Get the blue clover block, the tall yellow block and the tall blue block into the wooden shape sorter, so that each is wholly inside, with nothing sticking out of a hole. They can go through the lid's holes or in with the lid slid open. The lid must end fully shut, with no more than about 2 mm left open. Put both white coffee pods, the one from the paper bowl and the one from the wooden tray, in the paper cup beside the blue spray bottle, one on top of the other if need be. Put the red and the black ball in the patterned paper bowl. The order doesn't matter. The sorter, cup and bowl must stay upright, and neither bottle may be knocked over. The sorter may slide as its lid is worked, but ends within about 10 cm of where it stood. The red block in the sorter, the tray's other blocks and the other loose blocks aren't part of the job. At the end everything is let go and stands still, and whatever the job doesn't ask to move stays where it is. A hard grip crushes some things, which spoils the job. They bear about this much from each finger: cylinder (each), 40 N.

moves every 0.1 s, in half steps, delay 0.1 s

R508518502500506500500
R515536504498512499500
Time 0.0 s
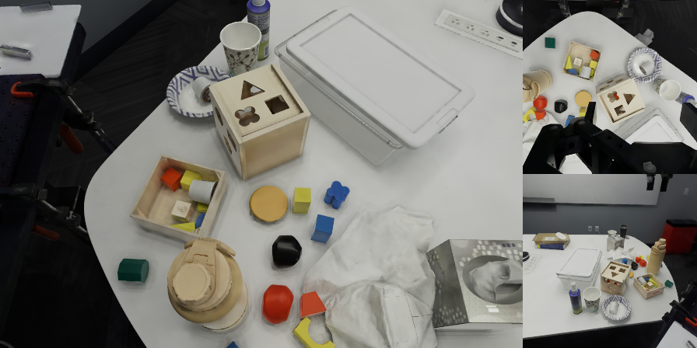C562 R469519337487599508499492600088e360440323

R525560509498522499500
R532578511496528499500
R538588514496532499500
R537590516496532499500
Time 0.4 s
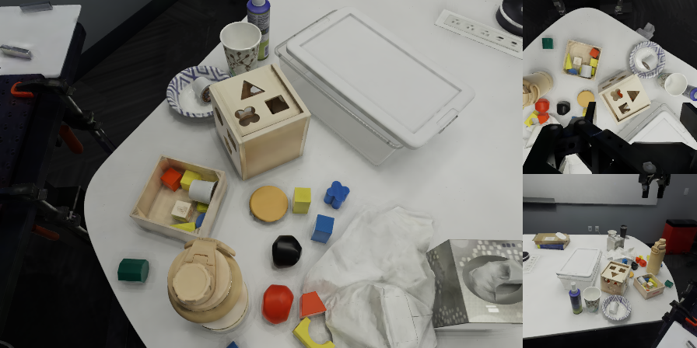C562 R473529338489599507510494599088e363440324

R539590517497534497500
R538588514497534497500
R538586514497536497500
R538586512497536497500
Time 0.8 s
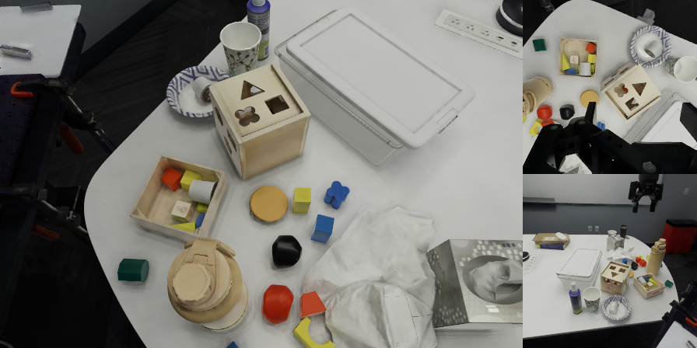C562 R479542340491599507525496597088e371440325

R538586512497536497500
R538586512498534499500
R539586510498534499500
R541588511496534499500
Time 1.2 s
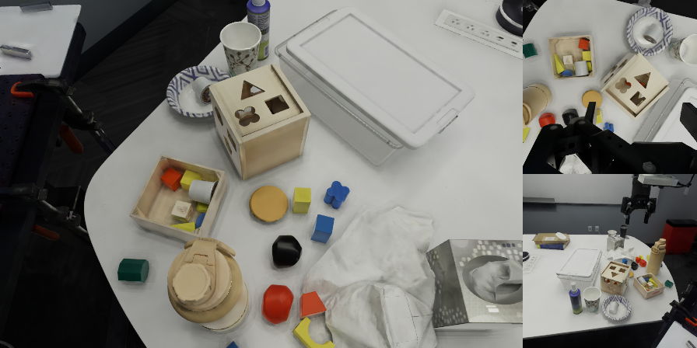C562 R484555342493600506540497592088e379441326

R541588511497534497460
R541588511497534497460
R541588511496534499460
R541588509494534498460
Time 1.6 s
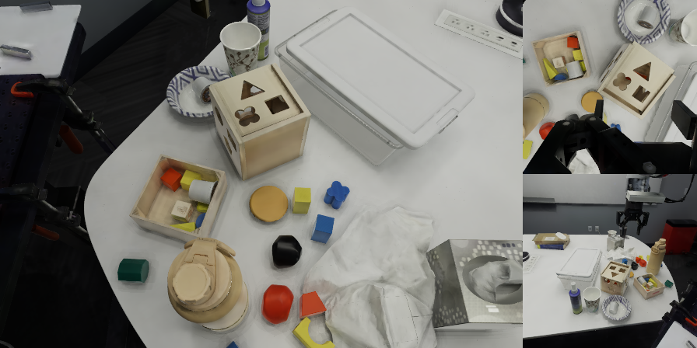C562 R489568343495600506554497584063e389444327

R543588509494534498460
R547586510494534498460
R548586513494534498460
R550586513494532498467
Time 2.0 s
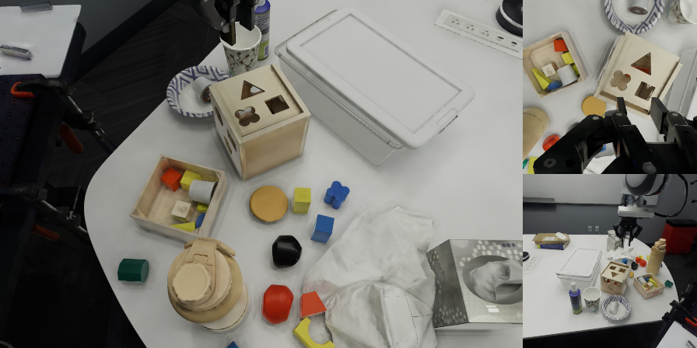C562 R494581345497600505567498574022e399448328

R551588511494532498478
R551588510492532498488
R552590508492532498500
R550586505492532498500
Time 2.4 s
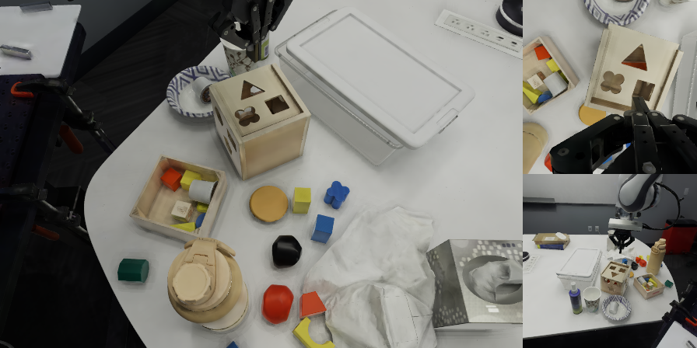C562 R499594347498600504578499563000e410454330

R543564503494524498500
R539556502494520498500
R537546500494518498500
R533540499494518498500
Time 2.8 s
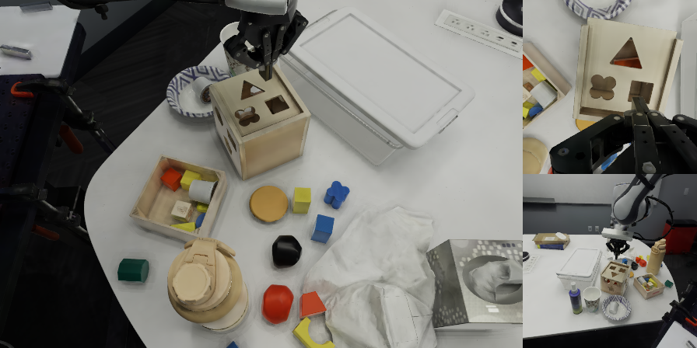C562 R503604348499600503584500554000e417460333

R531536500494516498500
R525530498494512498500
R523524500496510499500
R521522497496508499500
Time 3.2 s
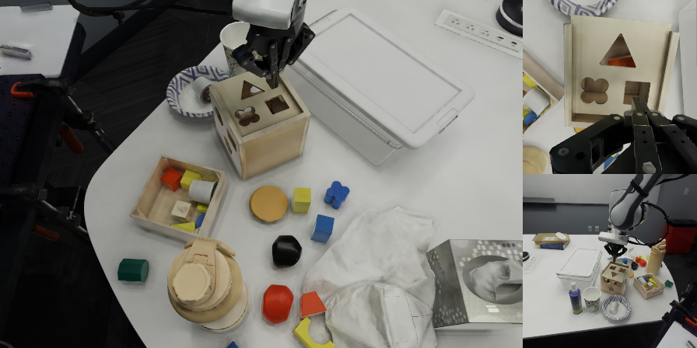C562 R505608349499600502588500548000e421464334

R519520497497508497500
R519520497497508497500
R517520498496510499500
R515516498496508499500
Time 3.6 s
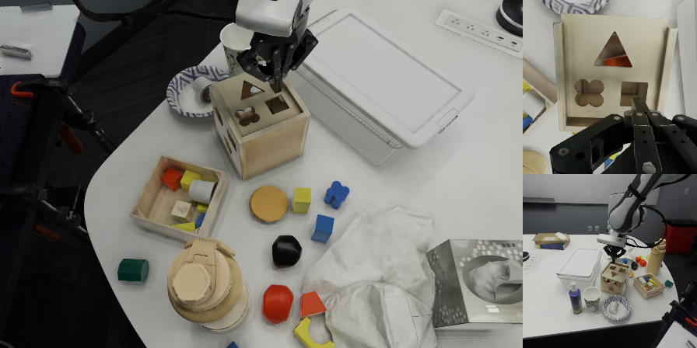C562 R507611349499600501589500546000e423466335

R515512498496506499500
R513506497
R511504497
R509502496
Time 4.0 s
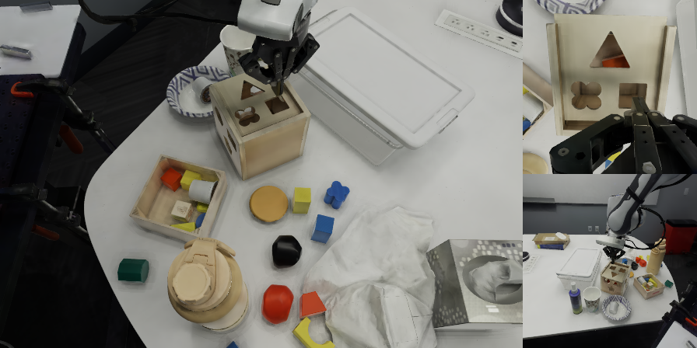C562 R507612349499600501590500544000e424467335

R509502496
R507502496
R505502497
hold
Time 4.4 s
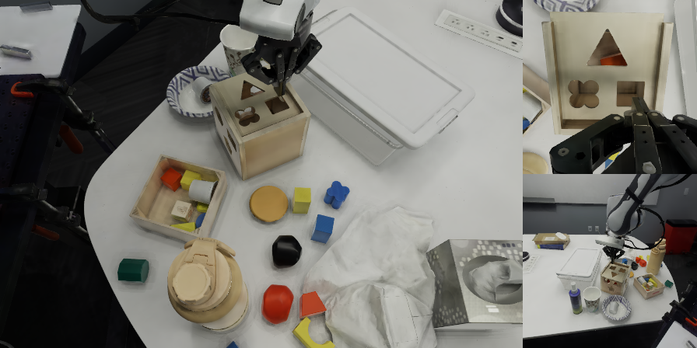C562 R508612349500600500590500543000e424467336

hold
hold
hold
hold
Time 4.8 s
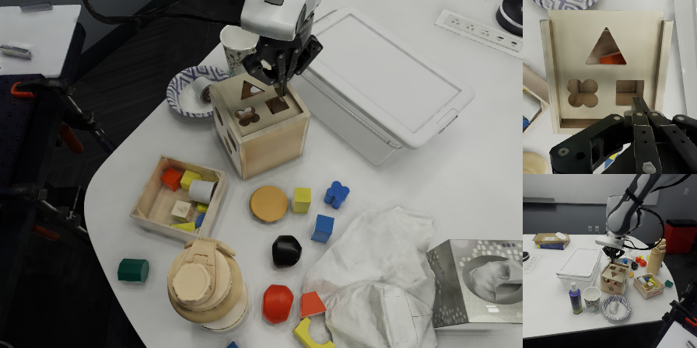C562 R508613349500600500590500543000e425468336

R496514501
R494528500
R494544500
R496552501
R497554503
R498552506
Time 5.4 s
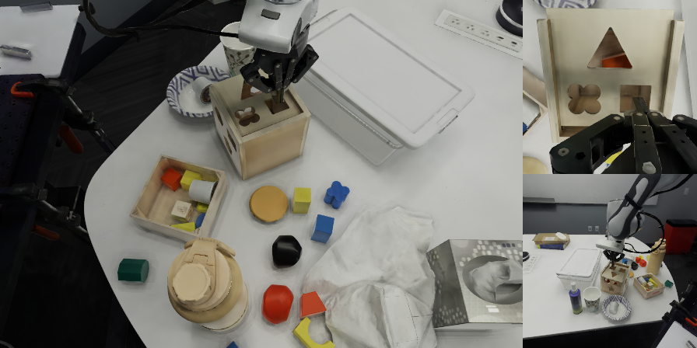C562 R507619348499600499590501543000e427471337

R494536523
R488520538
R482506551
R479498556
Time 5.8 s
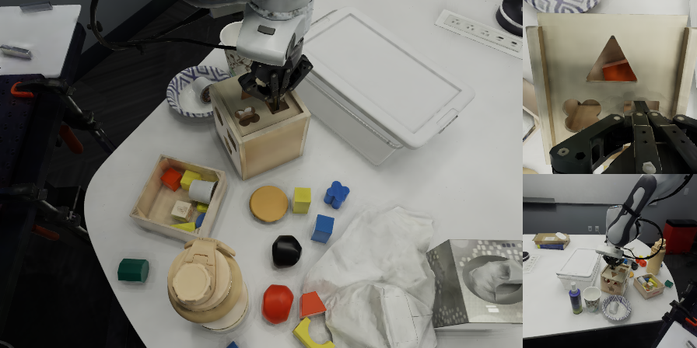C562 R506624352499600499590501544000e428474339

R475496555
R472498552
R470498544
R474496536
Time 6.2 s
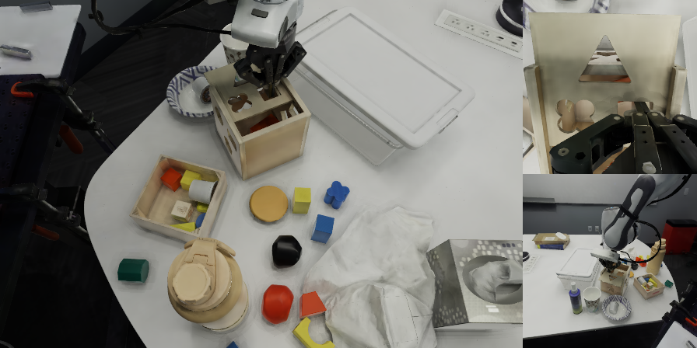C562 R503624360499600499590501544000e428474342

R480494522
R485492510
R489472501
R493454496
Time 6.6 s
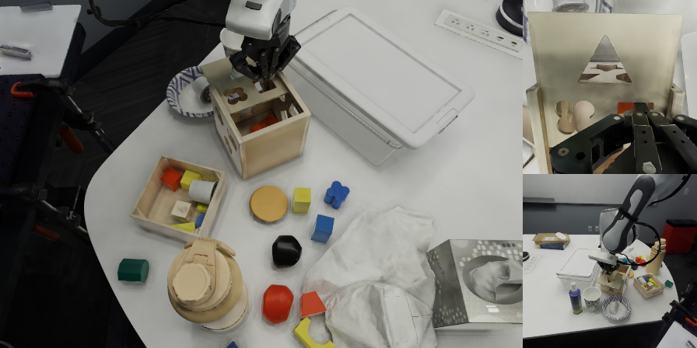C562 R502625363499600499590501544000e427473344

R498432483502504499500
R500412469502506499500
R502418447502512501500
R501432428503516505500
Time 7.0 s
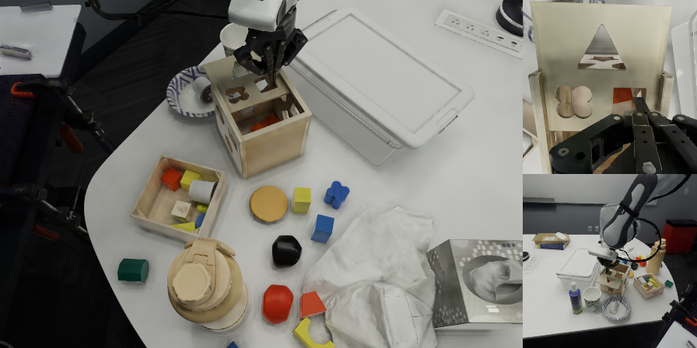C562 R506617360502600499591498542000e425470342

R499450417503518505500
R500464413505520505500
R502470416505520505540
R503472420505520505540
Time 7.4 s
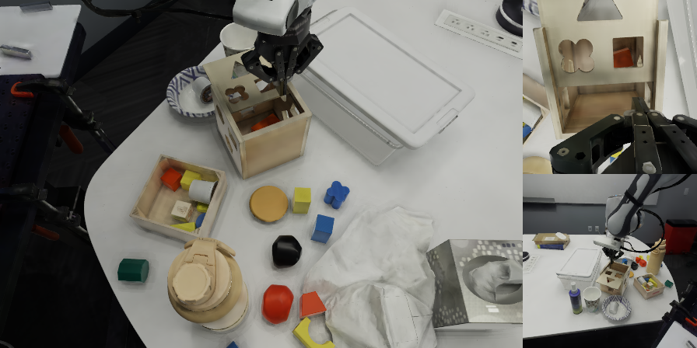C562 R510612346503600498594498533004e424467338

R507476421507520506540
R512480425507520506539
R514492425507520506530
R516504426507520506520
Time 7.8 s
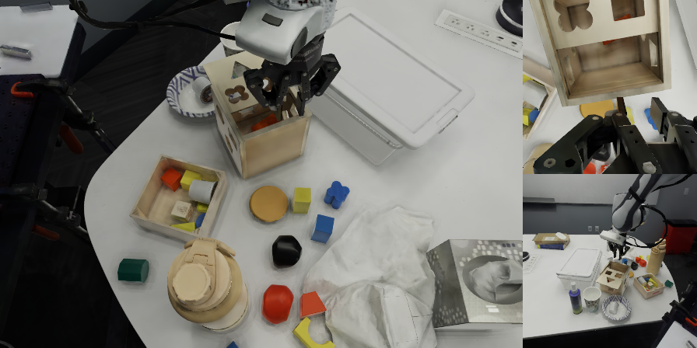C562 R513610333502600497598499522042e425468333

R518524432507520506510
R519544435507520504500
R519560443507518504500
R519568451505518503500
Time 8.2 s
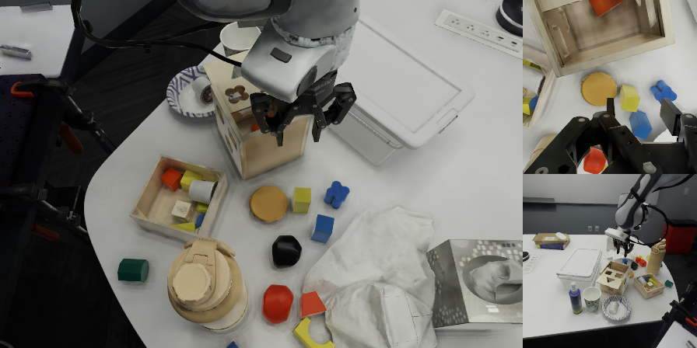C562 R515614321501600498599499511053e428471330

R516556469506512502500
R518550478506512502500
R519542484506510500500
R516538486504510499500
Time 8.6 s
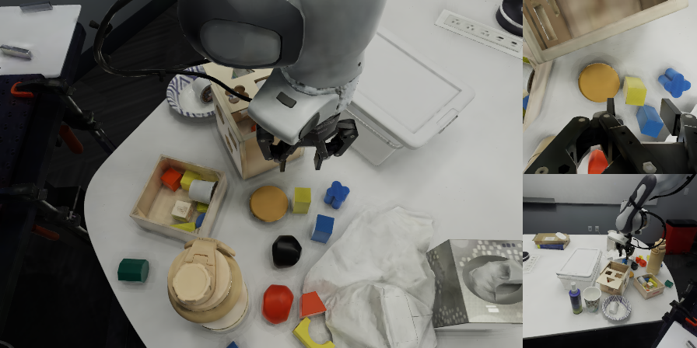C562 R516622316499600498600501506053e432477328

R514534485504510499500
R511528489504510499500
R510524492505508497500
R510520492507508498500
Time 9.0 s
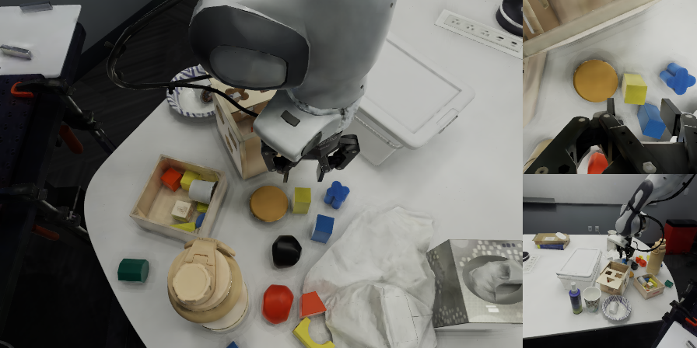C562 R518626314499600497600501503053e434481328

R508518494507508498500
R508518494506508500500
R508520494506508500500
R507516498504506499500
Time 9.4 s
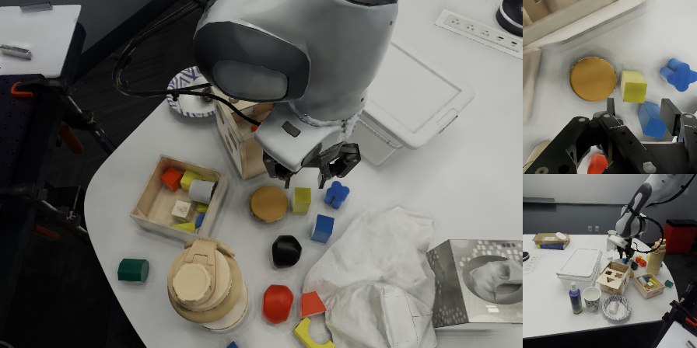C562 R518628312499600498600501501053e435483327

R506512502504506499500
R505506503505504497500
R505502503507504498500
R503502505507504498500
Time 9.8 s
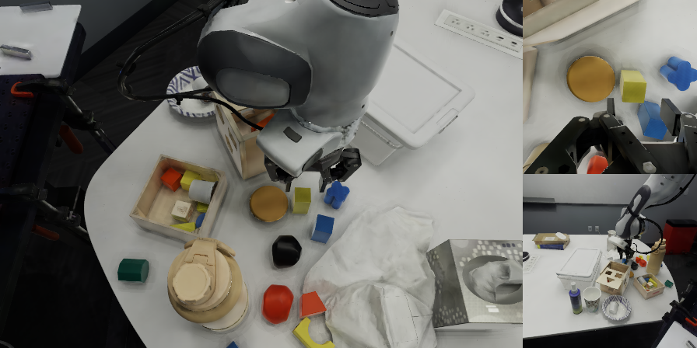C562 R519630311499600497600501500053e436484327

R501502504506504500500
R501502504
R501502504
R501502504
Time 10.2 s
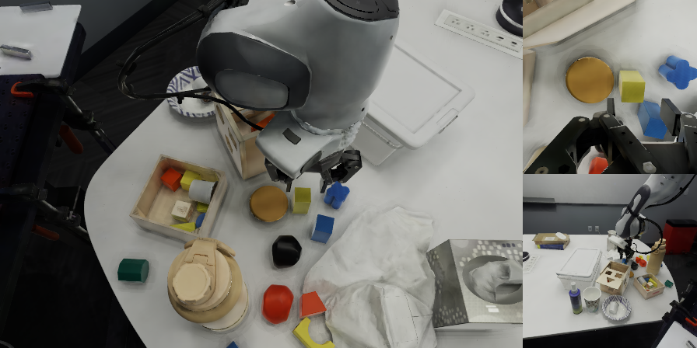C562 R519630311500600499600500497053e436484326

R499502504
hold
hold
hold
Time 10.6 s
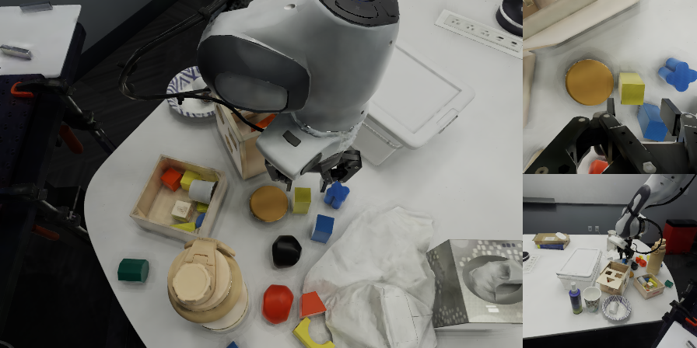C562 R519630312500600500600500498053e436484326

hold
R500514500
R500528500
R500548500500502500500
R502562501498504499500
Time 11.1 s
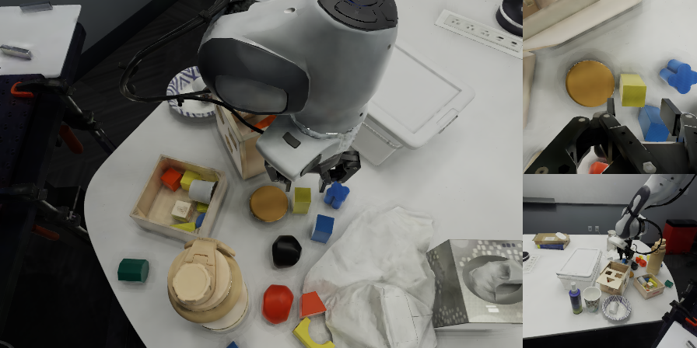C562 R519632312499600500600501498053e437486326

R504562499
R507558498499504498500
R509538498
R511520499
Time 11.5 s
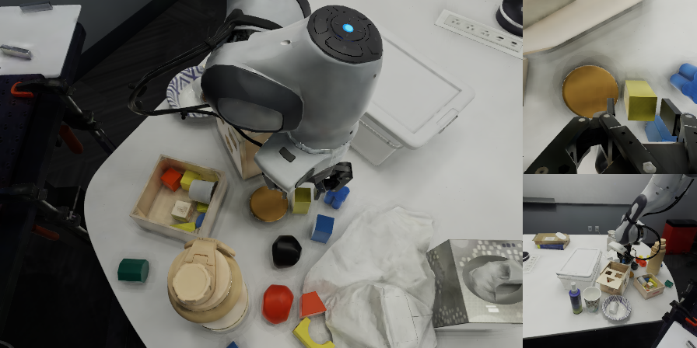C562 R518641312499600500600501497053e440491326

R511506499499504498460
R509498498499502498460
R506496500499502498460
R502498499499502498462
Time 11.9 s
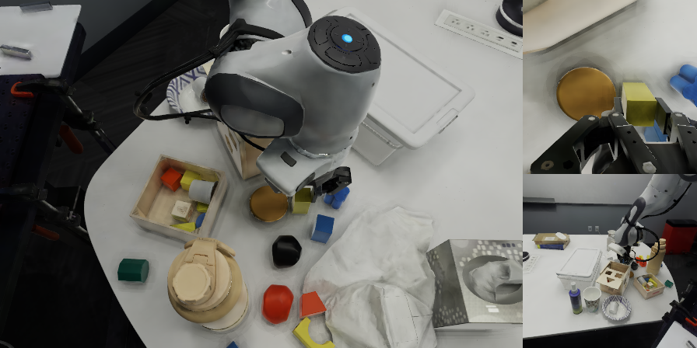C562 R519642312499600500600501497029e440493326

R501498498500502500471
R500498500500502500471
R498480499500502500471
R498462499
R495422505499496502490
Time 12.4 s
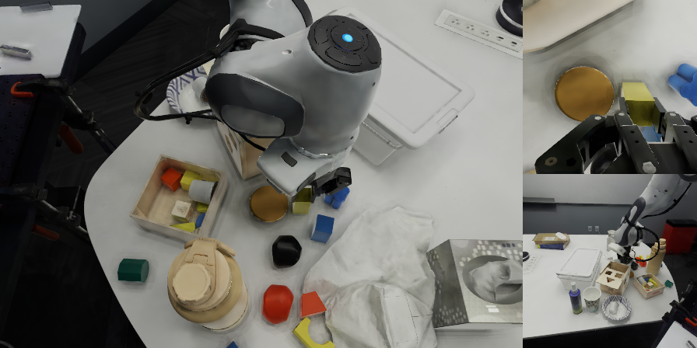C562 R520642312500600500600500497029e440492326

R489386510499492504490
R474354518497482510490
R459334522496472515490
R448328525495466519490
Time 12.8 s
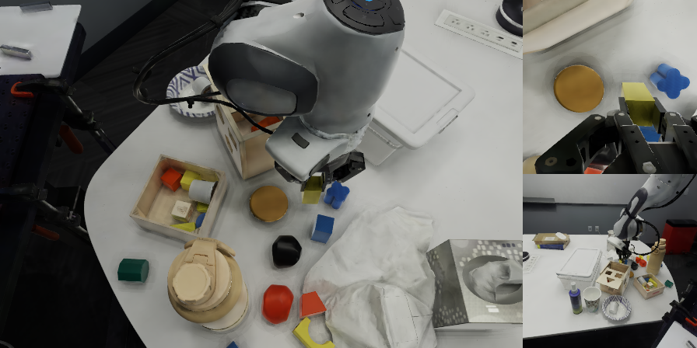C562 R523627314500600501600500501029e436484327

R441328528495464519490
R431348535493464519490
R425366542493464519490
R418402551493466517490
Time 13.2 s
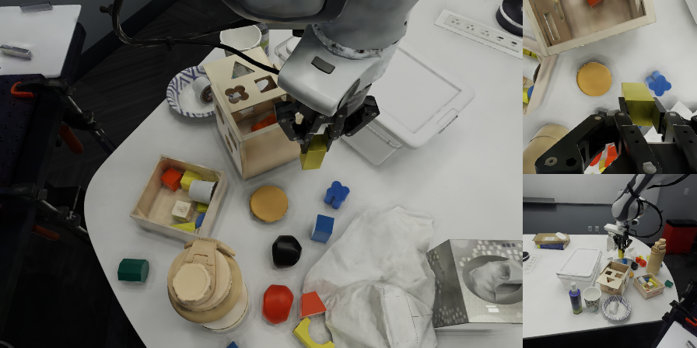C562 R519605321493600499598507517029e427471329

R415428554494468515490
R414458558494470515490
R417478556494474513490
R431486540495480511490
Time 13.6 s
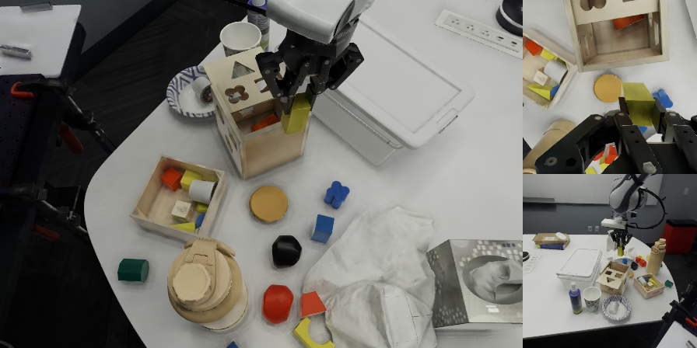C562 R511598331489599497595512529029e421464332

R438496531495482509490
R447500521495482509490
R452502518495482509490
R456500517496484507490
